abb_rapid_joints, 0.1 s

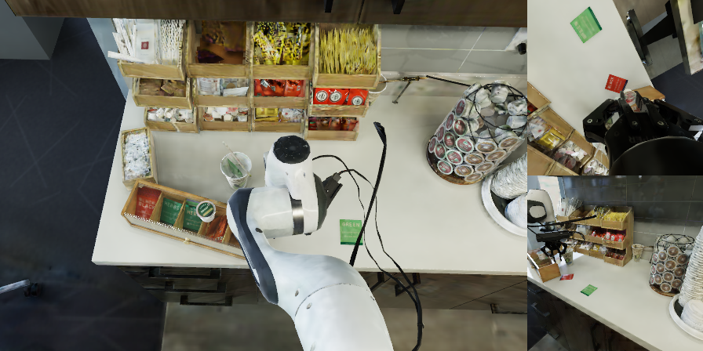R joints 39 -5 -26 -128 -3 125 -48, 504 108 141, 1 1 -100, -88 48 0, 29. Camera 126 120 1112, 45 4 -89, 10 -100 1
MoveAbsJ [38.7,-5.3,-26.2,-128.5,-2.6,125.5,-48.1], vmax, fine, tool0;
g_MoveTo 29.0;

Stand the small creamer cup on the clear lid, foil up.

MoveAbsJ [40.4,-6.6,-23.7,-128.9,-4.0,124.1,-42.0], vmax, fine, tool0;
g_MoveTo 19.3;
